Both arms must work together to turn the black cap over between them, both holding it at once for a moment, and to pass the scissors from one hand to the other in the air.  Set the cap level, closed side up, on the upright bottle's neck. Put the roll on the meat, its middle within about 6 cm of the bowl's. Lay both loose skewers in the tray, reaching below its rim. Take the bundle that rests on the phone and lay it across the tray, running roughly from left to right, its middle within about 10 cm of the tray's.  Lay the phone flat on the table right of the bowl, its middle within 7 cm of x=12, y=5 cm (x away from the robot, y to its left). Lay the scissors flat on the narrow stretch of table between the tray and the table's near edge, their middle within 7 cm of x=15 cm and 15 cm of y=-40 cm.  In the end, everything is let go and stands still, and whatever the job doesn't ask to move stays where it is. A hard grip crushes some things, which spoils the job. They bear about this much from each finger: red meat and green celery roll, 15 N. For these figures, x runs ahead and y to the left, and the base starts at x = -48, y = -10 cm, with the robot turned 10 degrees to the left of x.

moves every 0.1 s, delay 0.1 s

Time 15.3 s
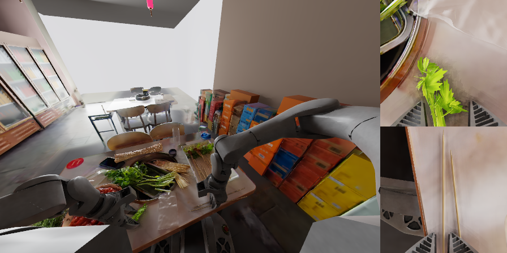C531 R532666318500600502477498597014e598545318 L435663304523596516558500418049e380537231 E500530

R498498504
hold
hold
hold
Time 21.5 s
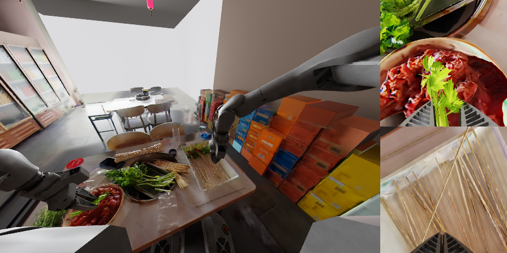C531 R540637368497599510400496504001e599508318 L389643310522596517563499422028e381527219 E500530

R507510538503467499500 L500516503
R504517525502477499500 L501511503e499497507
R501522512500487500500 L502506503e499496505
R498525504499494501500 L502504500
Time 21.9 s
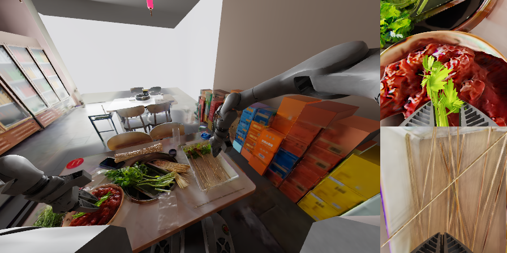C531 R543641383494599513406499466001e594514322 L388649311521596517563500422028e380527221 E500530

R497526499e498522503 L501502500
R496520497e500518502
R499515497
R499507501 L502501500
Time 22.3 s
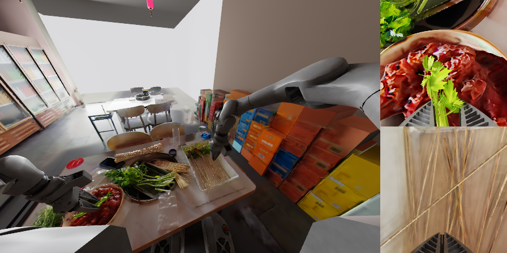C531 R542649383493599512407498462001e593521323 L388649311521596517563500422028e380527222 E500530

R497502501 L502501500
R496500501
R496500501
R496500500
R496500500
R497501500
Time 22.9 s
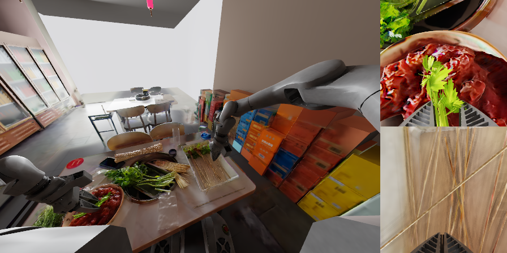C531 R543650383493599512407498463001e593522323 L389649311522596517563500422027e380527222 E500530

R498501499
hold
hold
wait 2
R500494500500500500523 L500500500500500500518
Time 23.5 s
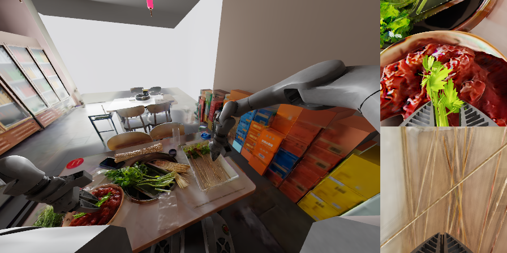C531 R542650383492599512407497462001e593521323 L389649311522596517563500422027e380527222 E500530

R500489500500500500523 L500500500500500500518
R501478500500501500514 L500498500500500500510
R502470499500503500500 L500496500
R502469495499509500500 L500484500
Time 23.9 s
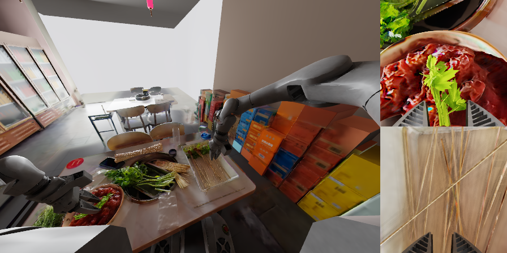C531 R542645383492599512407497463022e594519323 L389649311522596517563499422044e380527222 E500530

R502472490499514500500 L500474499
R504481484498524501500 L498468497
R506487478497531501500 L498465497
R504492472495535500500e520498487 L498473497
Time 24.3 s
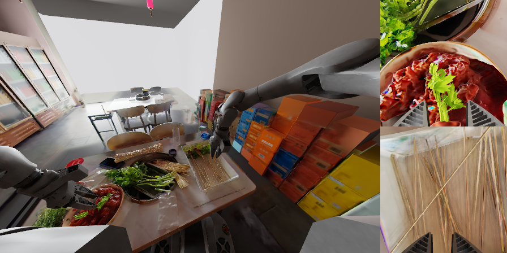C531 R542637376494599510401495489022e599513320 L389638311523596517563499422044e381524219 E500530

R501494469495536500500e518502489 L499483498e501488496
R498502469494531500500 L498492498e501489499
R497506472495526500500 L500500496
R498511481496517500500
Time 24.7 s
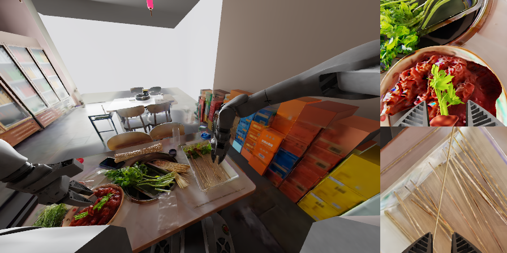C531 R542636364497600505406496534022e604513316 L389632311522596517563499422044e381521217 E500530

R500516486497511499500
R500516492498505499500 L500498501
R500514495 L500498501
R500508498
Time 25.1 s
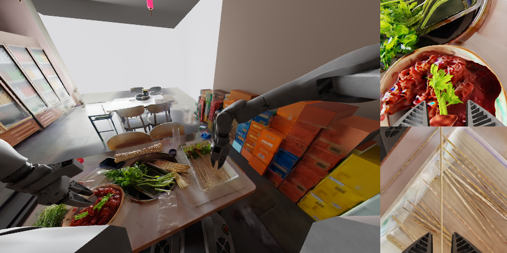C531 R541641359498600502412498547022e604515317 L389632311522596517563499422044e381521217 E500530

R502503500
R503501501
R503501501
R503501501
R502501500
R502501500
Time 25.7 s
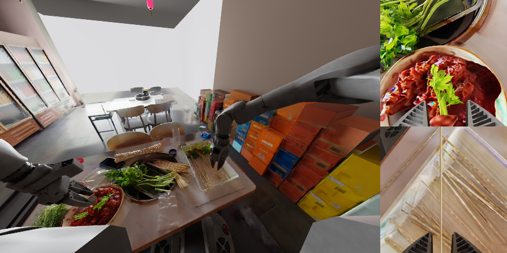C531 R541642359498600502412498547022e604516317 L389632311522596517563500422044e382521217 E500530

hold
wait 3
R500502500
R500504500
R500510499
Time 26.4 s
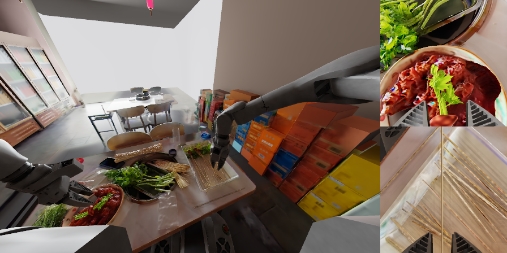C531 R542642359499600502412498547022e603516317 L389632311522596517563499422044e382521217 E500530

R500514499
R500516500
R501516501
R501512500
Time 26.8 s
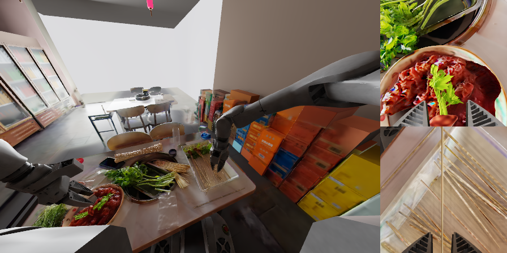C531 R542647359498600502412498547022e603519318 L389632311522596517563499422044e382521217 E500530

R500508499
R500504500
R500501501
hold
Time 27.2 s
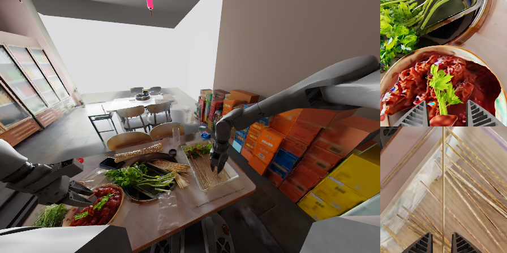C531 R542650359499600501412498547022e602520318 L389632311522596517563499422044e382521217 E500530

hold
hold
R500500501500501500483
R500500500500501500483
R499500499500500500493
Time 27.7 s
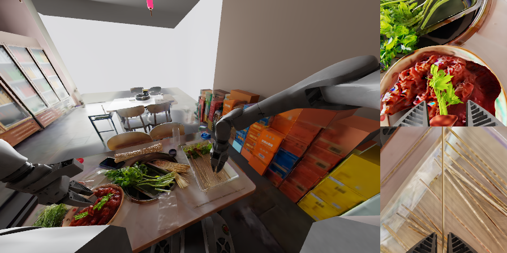C531 R542650359499600502412498547007e602520319 L389632311522596517563499422044e382521217 E500530

hold
hold
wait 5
R500495501
R500491501
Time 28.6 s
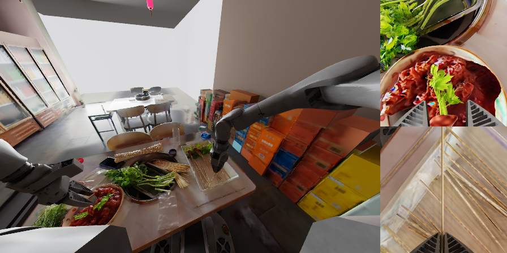C531 R542650359499600502412498547002e602520318 L389632311522596517563499422044e382521217 E500530

R500482504501497500500
R499476506501494500500
R499477516503485500500
R500482524504478500500
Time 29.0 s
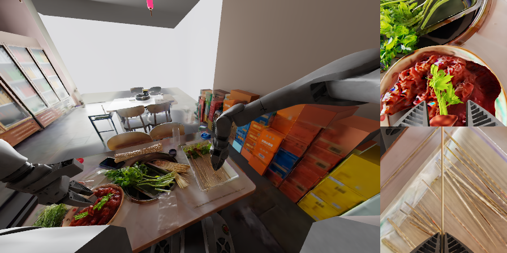C531 R541644360498600502409498541002e602517318 L389632311522596517563499422044e382521217 E500530

R500489530505471500500
R499493534506466499500
R499496533506465499500e488511509
R499499531505466499500e488514509
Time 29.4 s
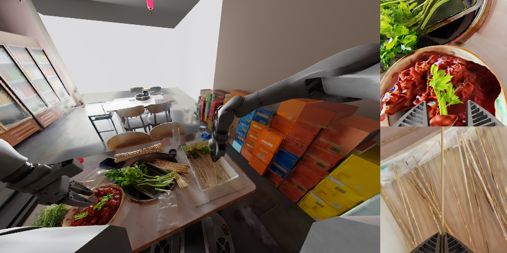C531 R540639373496599510400496499002e599516320 L389632311522596517563499422044e382521217 E500530

R503505529502474499500
R502507531502480499500
R501513529501489499500
R501519523500495499500
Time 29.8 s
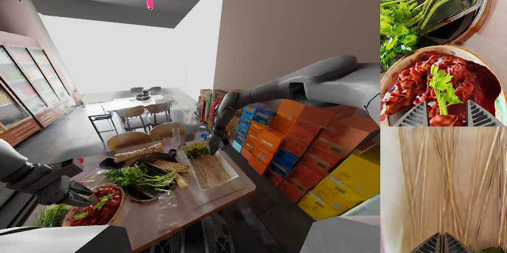C531 R539640387492599513406497465002e593521323 L389632311522596517563499422044e382521217 E500530

R501522514
R501523506
R502518502
R502512501
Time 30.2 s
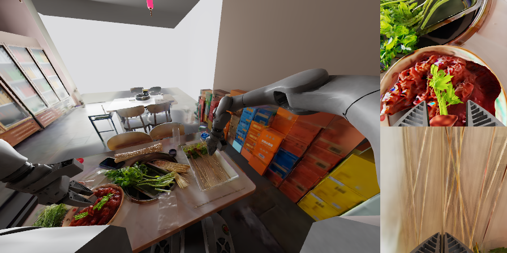C531 R538647392492599513407497462002e587527326 L389632311522596517563499422044e381521217 E500530

R503506501
R503503502e499507500
R503501502e499506500
R506502500
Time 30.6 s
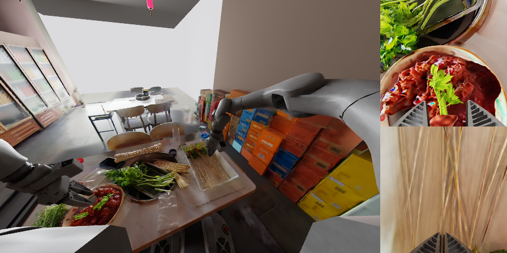C531 R537649392491599513407497462002e586529326 L389632311522596517563499422044e381521217 E500530

R506502500
R505501501
R504501501
R502501500
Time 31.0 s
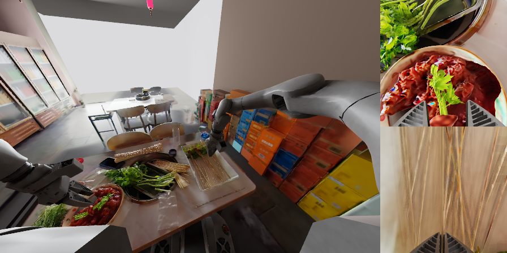C531 R538650392492599513407497462002e586530326 L389632311522596517563499422044e381521217 E500530

hold
hold
hold
hold
R500500500500500500513 L494500503503497500495
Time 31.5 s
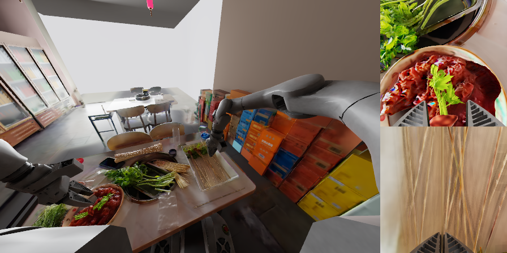C531 R539650393492599513407498462002e586530326 L389632311522596517563499422044e382521216 E500530

R500500500500500500513 L487500506505493501495
R500496500500500500508 L474499512511485502495
R500492500 L462498516516479503500
R498479497499502499500 L452497518519474504500
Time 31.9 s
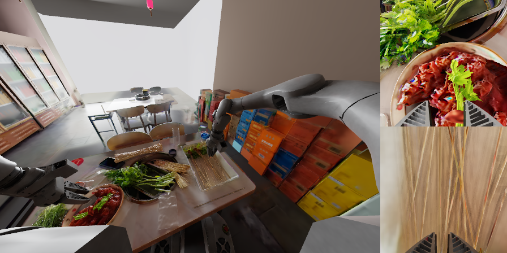C531 R539649392492599513407498462013e587529326 L380632314515594530573510433038e384524210 E500530

R496469493499504499500 L447497521520471505500
R492468480497510498500 L446496522521470505500
R489471467495517497500 L446495523522470504500
R487482454493523495500 L447494523522470504500
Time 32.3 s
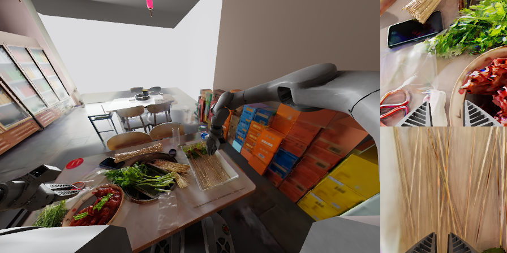C531 R536640385496600509404499473013e588524325 L359631320490582556591531472037e391538196 E500530

R485491446492527494500 L447494524522470504500
R484496443492529494500e502492499 L456496523519469501500
R483497443492529494500e500493499 L464499521517468498500
R481501446494531498500 L478501519512469494500
